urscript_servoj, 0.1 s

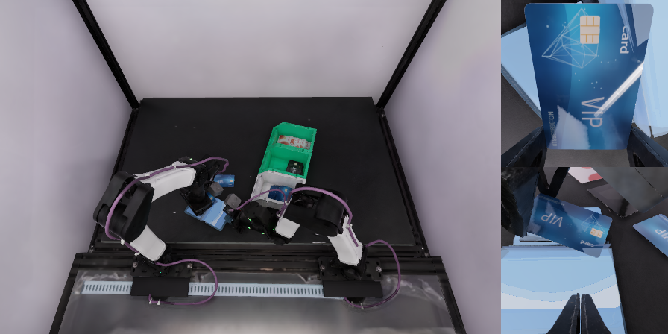R joints 67 119 36 58 5 3, 195 108 26, 44 79 -42, 87 -49 -1, 0. L joints -28 91 49 -54 -7 20, 203 216 39, -4 16 -99, -76 -65 -7, 53. Camera -182 -3 965, 51 3 -86, 2 -100 -2
servoj([1.1695, 2.0856, 0.6285, 1.0207, 0.0936, 0.0550]) # right
rq_move(255) # right
servoj([-0.4884, 1.5964, 0.8580, -0.9467, -0.1186, 0.3541]) # left
rq_move(99) # left

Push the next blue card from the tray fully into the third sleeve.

servoj([-0.4850, 1.5929, 0.8683, -0.9599, -0.1069, 0.3595]) # left
rq_move(109) # left
